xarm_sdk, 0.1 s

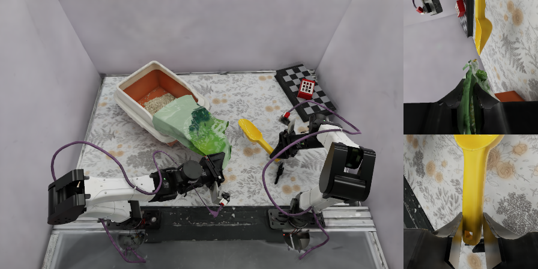R 237 -242 87, 22 77 -60, 61 -59 -53, 25. L 172 -28 195, 47 -82 -33, -11 32 -94, 8. Camera -188 26 957, 51 2 -86, 0 -100 -2
right.set_servo_cartesian([236.7, -242.3, 87.2, -138.8, -36.8, 18.6])
right.set_gripper_position(232)
left.set_servo_cartesian([172.4, -28.1, 195.4, -109.6, 3.7, -151.4])
left.set_gripper_position(77)

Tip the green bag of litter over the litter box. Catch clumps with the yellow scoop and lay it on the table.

right.set_servo_cartesian([235.9, -239.5, 86.2, -139.0, -36.7, 18.8])
right.set_gripper_position(0)
left.set_servo_cartesian([174.8, -25.4, 194.4, -119.5, -0.1, -153.7])
left.set_gripper_position(0)
